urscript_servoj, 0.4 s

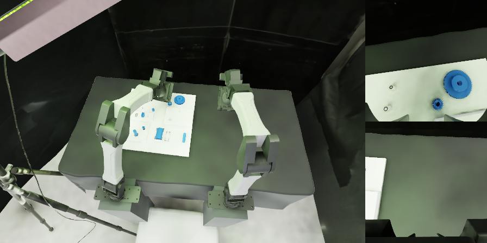R joints 7 95 85 -49 3 5, 378 -212 151, 50 0 -86, 0 -100 0, 32. L joints -19 117 90 -24 -4 -6, 482 92 70, 62 -14 -77, -21 -98 1, 53. Camera -170 -43 932, 52 3 -86, 6 -100 1
servoj([0.1135, 1.6659, 1.4792, -0.8627, 0.0556, 0.0953]) # right
rq_move(144) # right
servoj([-0.3300, 2.0434, 1.5794, -0.4199, -0.0662, -0.0962]) # left
rq_move(72) # left

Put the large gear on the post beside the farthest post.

rq_move(145) # right
servoj([-0.4064, 2.2192, 1.9060, -0.5962, -0.0958, -0.1322]) # left
rq_move(71) # left
